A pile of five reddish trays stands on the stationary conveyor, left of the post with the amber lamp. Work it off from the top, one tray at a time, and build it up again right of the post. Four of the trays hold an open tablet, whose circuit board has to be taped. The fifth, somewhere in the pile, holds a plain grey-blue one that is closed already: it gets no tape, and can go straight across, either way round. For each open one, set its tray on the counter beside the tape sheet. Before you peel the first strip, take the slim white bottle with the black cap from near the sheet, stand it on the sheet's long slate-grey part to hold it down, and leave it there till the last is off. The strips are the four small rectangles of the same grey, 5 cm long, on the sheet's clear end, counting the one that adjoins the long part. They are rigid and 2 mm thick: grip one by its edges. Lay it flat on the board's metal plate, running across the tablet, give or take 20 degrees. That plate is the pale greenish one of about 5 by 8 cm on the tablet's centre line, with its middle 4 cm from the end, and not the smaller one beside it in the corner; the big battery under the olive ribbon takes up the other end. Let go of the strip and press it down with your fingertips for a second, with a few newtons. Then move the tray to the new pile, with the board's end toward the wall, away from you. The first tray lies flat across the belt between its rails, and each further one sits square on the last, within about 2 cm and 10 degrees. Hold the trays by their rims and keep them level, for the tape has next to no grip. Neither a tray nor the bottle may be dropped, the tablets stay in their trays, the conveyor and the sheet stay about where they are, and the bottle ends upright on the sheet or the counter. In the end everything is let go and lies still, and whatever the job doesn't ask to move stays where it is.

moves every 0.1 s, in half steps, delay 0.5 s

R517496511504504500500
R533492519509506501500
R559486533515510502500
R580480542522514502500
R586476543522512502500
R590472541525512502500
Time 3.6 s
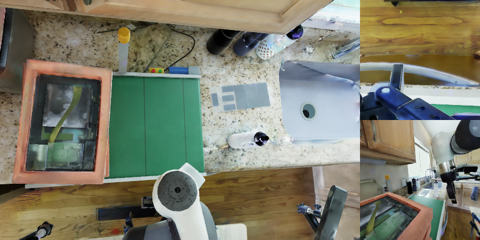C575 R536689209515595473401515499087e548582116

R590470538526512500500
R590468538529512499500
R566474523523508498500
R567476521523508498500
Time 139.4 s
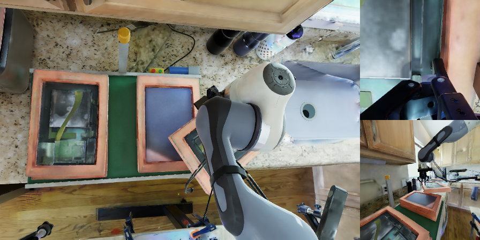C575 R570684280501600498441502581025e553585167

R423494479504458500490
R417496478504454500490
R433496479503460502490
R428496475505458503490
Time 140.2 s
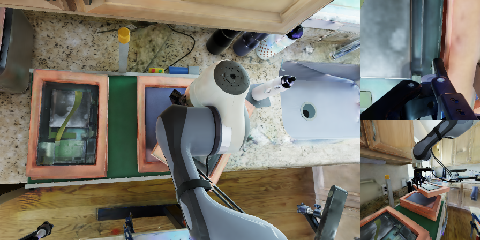C575 R545684279501600498414502551025e549585165

R414498471506444502490
R414500471506444502490
R437500476504458500490
R464518482504472500490
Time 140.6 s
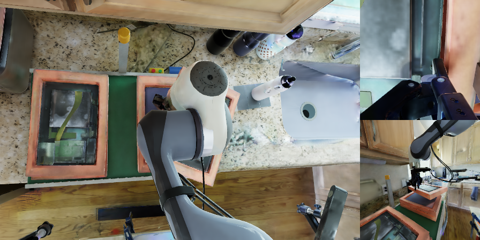C575 R535684278501600497406501534025e547585164

R485530486504480500490
R495542490506486502490
R495544492506488502490
R494540494504490500490
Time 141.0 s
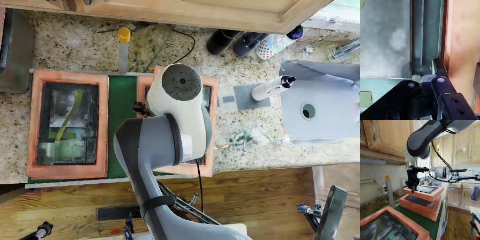C575 R523684276500600498401501513025e545584163

R493530496503490502490
R492524497503492502490
R494522498504492500490
R492522497506494502490
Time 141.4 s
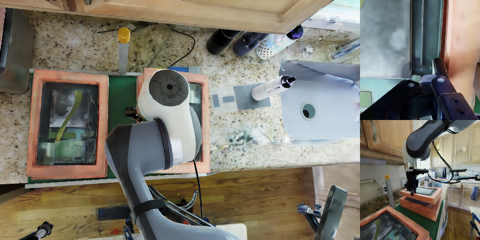C575 R519687274501600498400501502025e544584163

R493522496506494502490
R495520497503494502490
R496516495503494502490
R495514497503494502490
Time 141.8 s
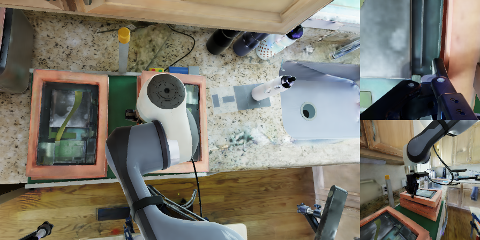C575 R519692273501600498400501501025e544585165

R495514497503494502490
R495512497503494502490
R495512497503494502490
R495512497503494502490
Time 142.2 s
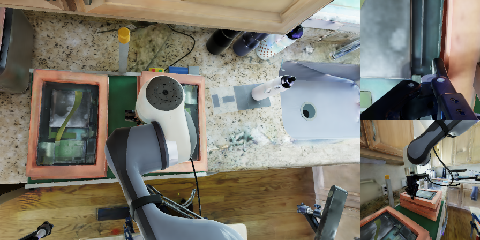C575 R518694273501600498400501500025e544585165

R495510497503494502490
R496506495
R498504496
R498500496
R498498496
R498496496
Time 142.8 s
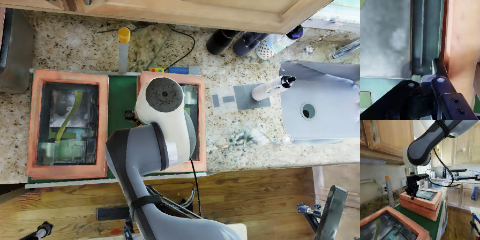C575 R518695273501600499400501499025e544585165

R499496497
R499494497
R501494498
R501494498
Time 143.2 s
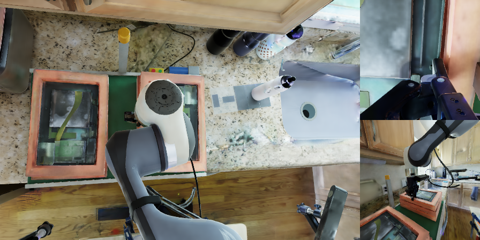C575 R518696273501600500400501498025e544585165

R501494498
R501494498
R501496498500504500514
R501496498500504500511
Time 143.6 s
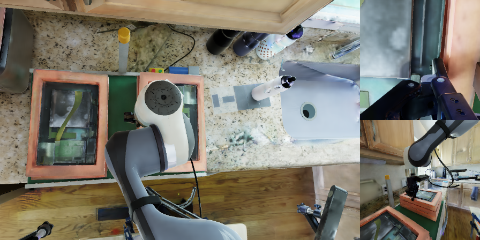C575 R518696273501600500400501497025e544585165

R501498498500504500511
hold
R500508496
R499512494
R499512497
R498510499
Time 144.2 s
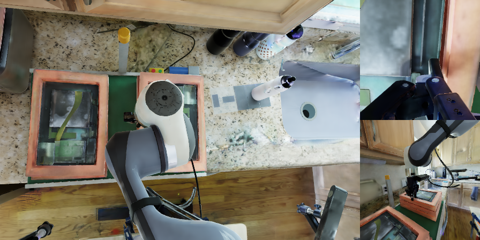C575 R518695273500600501400500497034e544585165

R498506503
R497504505
R497504505
R497486505
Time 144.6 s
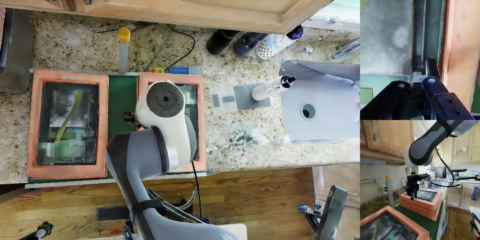C575 R518694273500600501400500498036e544585164

R497466505
R472442503
R450422501
R422432495499500502510
R408452491500500500510
R405474489498500499510
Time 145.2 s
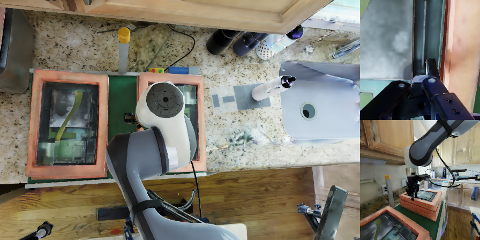C575 R518695272500600500400500498036e544585164

R407490490498500499507
R408498496498502499506
R411502502498502499506
R425528507
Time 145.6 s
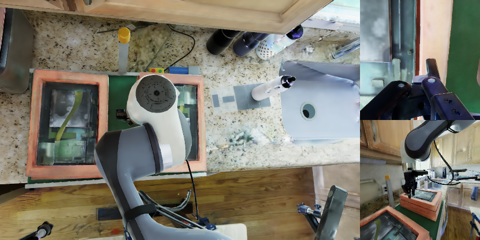C575 R511687273500600500400500499041e543584163

R437550510
R452562512
R468550517
R483546520
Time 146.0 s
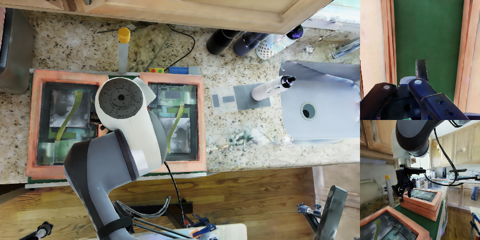C575 R496685270499600501400499500052e541585163

R494538520
R500534519505498496500
R502530515505498496500
R503526514503498495500
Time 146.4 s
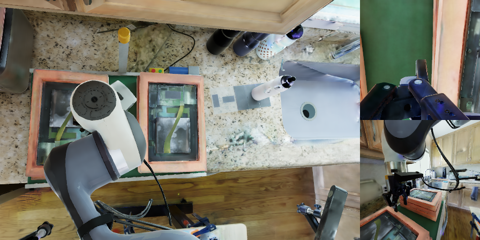C575 R486690269498600499400498500052e538587167

R504522512504498493500
R505520510506498494500
R504518512506498494500
R504520509506498494500
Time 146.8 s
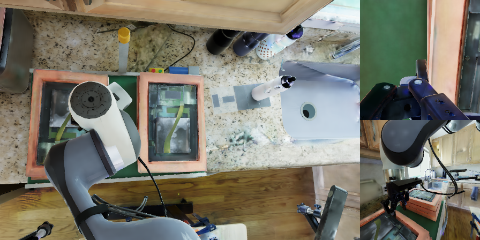C575 R484698270498600498400498501052e536589171

R505520508506498494500
R505516508505496496500
R505510508505496496500
R505504508505496496500
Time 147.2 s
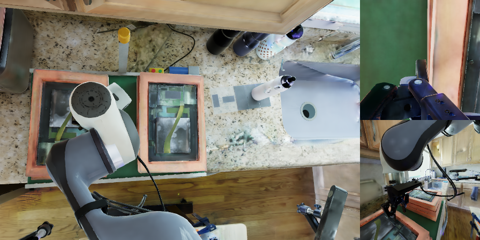C575 R484701270498600497400498501052e535590173

R505502508505496496500
R505502508505496496500
R506502509505496496500
R506502506505498496500
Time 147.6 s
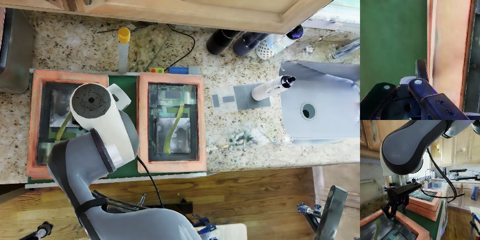C575 R484704270498600497400498502052e535590174

R502502504
hold
hold
hold
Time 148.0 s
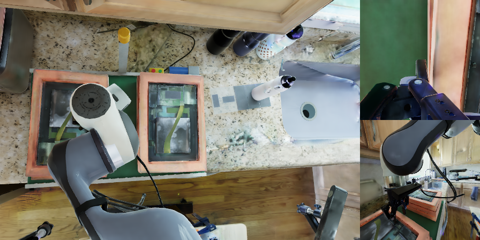C575 R484704270498600498400498501052e535591174

hold
hold
hold
hold
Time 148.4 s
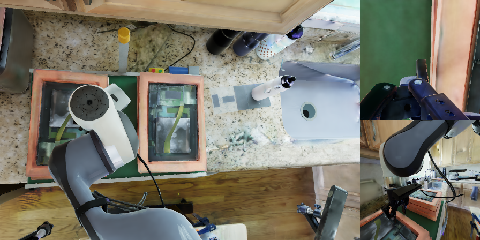C575 R484704271500600500400500500052e535591174

hold
R500500500500502500460
R500500500500502500460
R500500500500500500460
R500500500500500500466
R500500500500500500475
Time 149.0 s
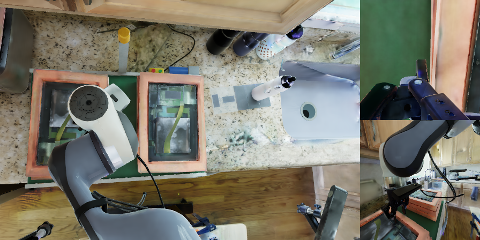C575 R484704271500600500400500500052e535591174

R500500500500500500475
R500500500500500500475
hold
hold
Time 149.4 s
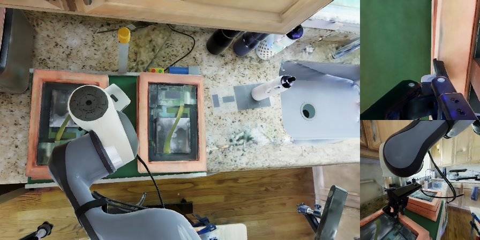C575 R484704271500600500400500501024e535590174

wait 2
R500492500
R500482500
R500464500
R500444500
R500408500
R501374498
R499352497
R500346496
R499368494
R499392494
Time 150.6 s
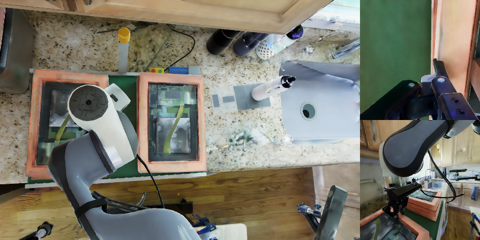C575 R484703271500600500400500501025e535590173

R497430493
R496456495
R496470495
R496472495
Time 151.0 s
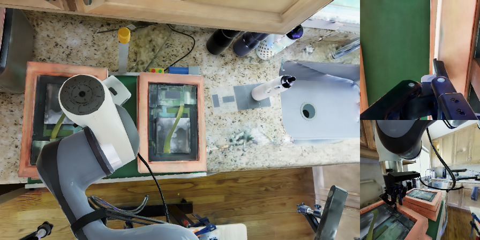C575 R484687272501600500400501501025e536588169

R496472495
R497472498
R497474498
R497480498
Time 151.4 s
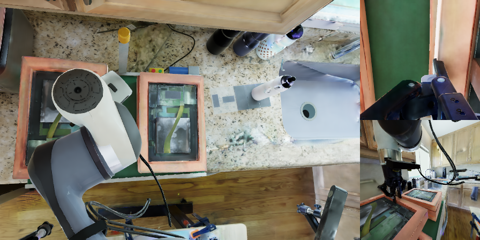C575 R485680272502600501400502501025e537586166

R498486496
R499494494
hold
hold
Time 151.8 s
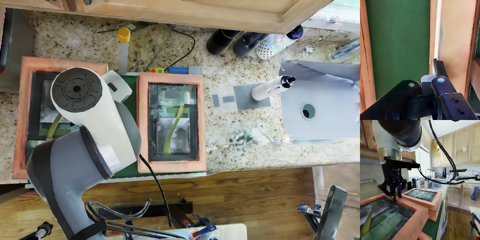C575 R485679271502600501400502501025e537586166

R501504498
R501504498
R501504498
R501504498
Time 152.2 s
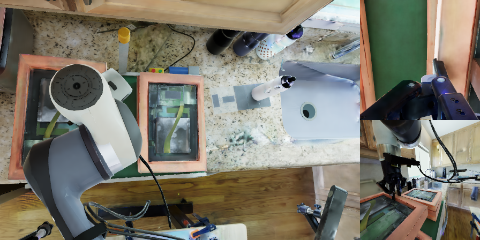C575 R484676271501600500400501502025e538586166

R501504498
hold
hold
hold
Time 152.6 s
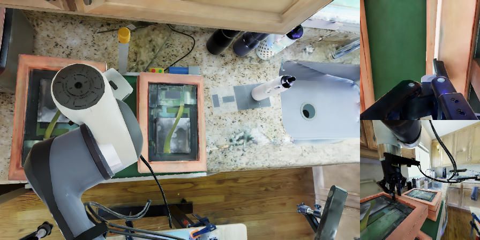C575 R484676271500600500400500501025e538586166

hold
hold
R519498496500504500490
R539494487500506500490
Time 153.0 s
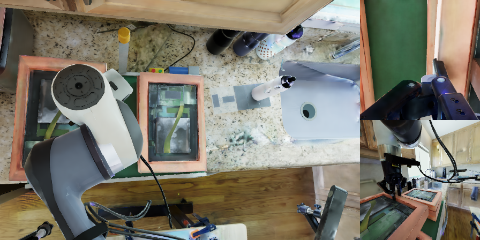C575 R484676271500600500400500501025e538586165

R564492477500510500490
R583488467502512501490
R591486461502514501490
R596486457503516499490
R595488456504520500490
R592490457504520500490
R568494468503516502490
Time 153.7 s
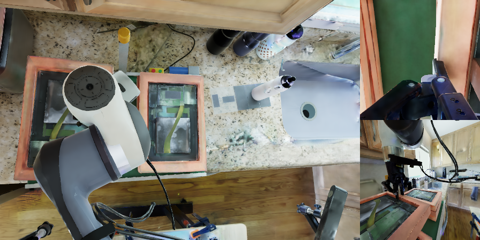C575 R488676270500600499400500503025e539586164

R566496466503520502490
R569496466503526502490
R579496462504530500490
R563496472504526500490
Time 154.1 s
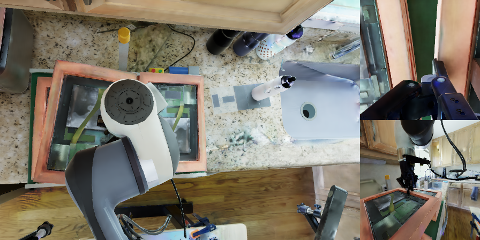C575 R504674264501600498401501512025e544582155

R567494469504528500490
R569494466504532500490
R579494462504536500490
R564494470504528500490
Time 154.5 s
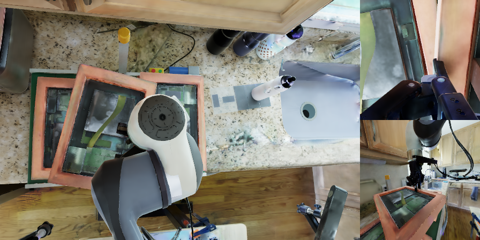C575 R513674259500600498402501519025e546580148

R569492470504528500490
R572492470504532500490
R581494469506536499490
R567492476506528499490
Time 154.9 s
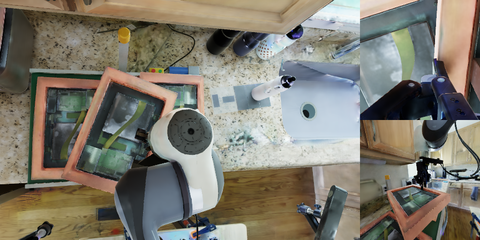C575 R525674253500600498406501534025e549580140

R572492477506528499490
R576492477504530498490
R589492476505534496490
R574492481505528496490
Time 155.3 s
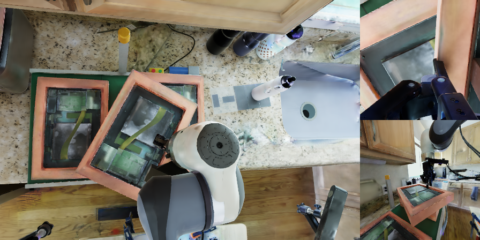C575 R535674249500600498411501545025e550580134

R580492482505528496490
R585492486504528493490
R597492486504532493490
R582492491504526493490
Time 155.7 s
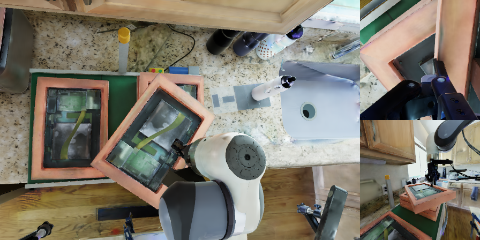C575 R547675244498600498419500558025e551580128

R585492490504526493490
R589492490503528492490
R599492490503530492490
R583492493503524492490
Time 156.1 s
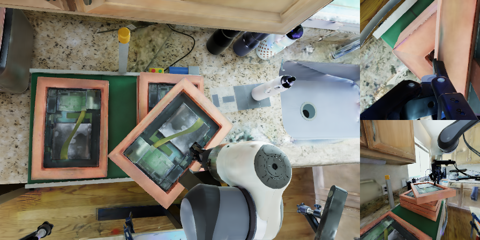C575 R557675240497600498428499569025e551580125

R585492493503526492490
R589492495503528492490
R600494495503532492490
R587494498503526492490
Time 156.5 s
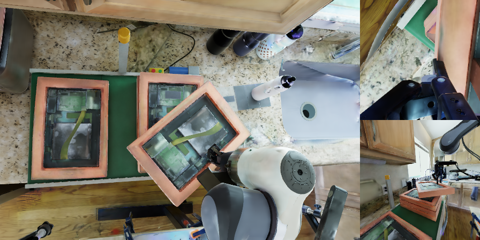C575 R569675238497600498437499578025e552581123

R591494499501528491490
R596496502498528492490
R607496504498532492490
R592496509498526492490
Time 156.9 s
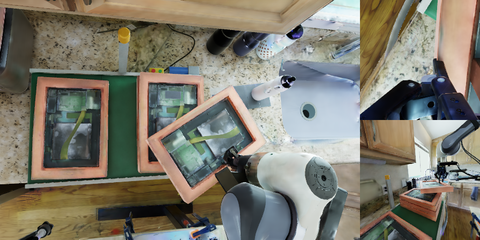C575 R580675236496600499447499585025e552581123

R598498513498528492490
R603498513496530491490
R615498514496534491490
R598498513496526491490
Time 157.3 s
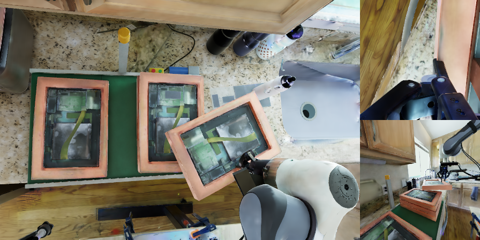C575 R591675233496600501459498591025e552581123

R602508515495526492490
R602516515494528491490
R612524514494532491490
R590520515495526492490
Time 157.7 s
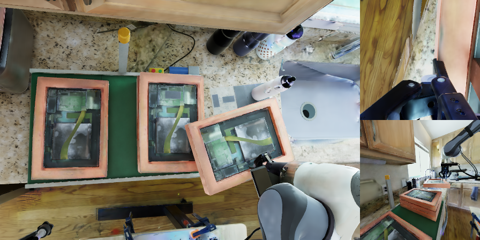C575 R601675232496600502470497595025e552580125

R573542516495520492490
R556560517495514492490
R546578517497512493490
R537566516496510495490
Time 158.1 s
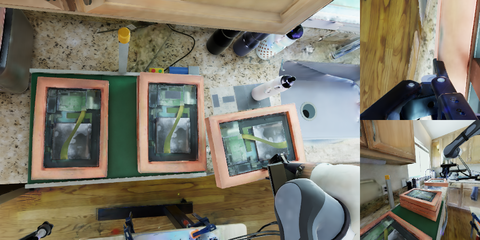C575 R613677231496600502483498598025e554580130

R527574513498508496490
R520580513499506497490
R517588511499506497490
R513572509
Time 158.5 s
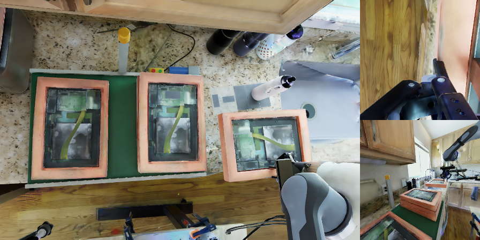C575 R623682231498600501492499600025e557580137

R515576507
R515580510
R515586510
R513574509
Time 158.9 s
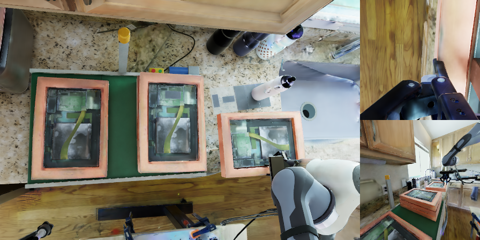C575 R625695232499600500495500600025e560580144

R515568507
R513558509
R512550510
R512544510
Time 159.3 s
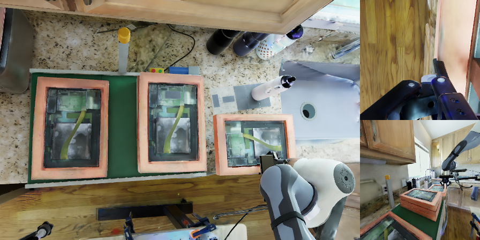C575 R625707232498600500497500600025e562582151

R510536511
R508530510
R507526512
R505524510
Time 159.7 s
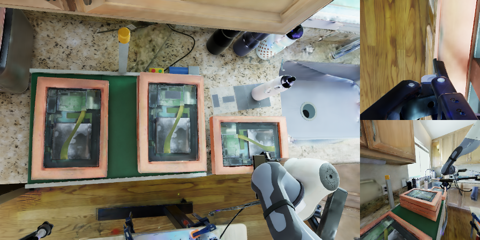C575 R626717231498600499498501600025e565583157

R505524510
R505524510
R505522510
R505516510
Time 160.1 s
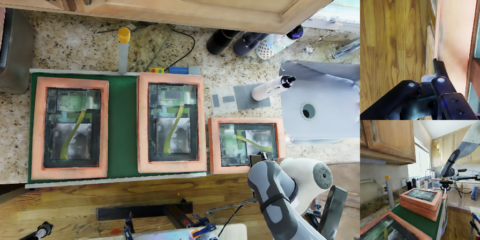C575 R627722231498600499498501600025e566585161

R505510510
R505506510
R506506509
R505506508
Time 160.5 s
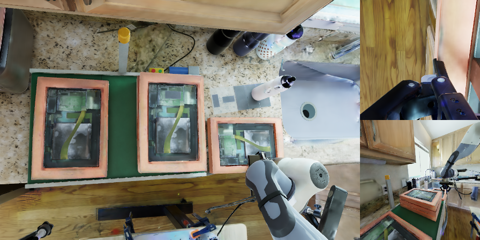C575 R627724231498600499498501600025e566586163

R505504508
R503502507
R501502506
R502502504
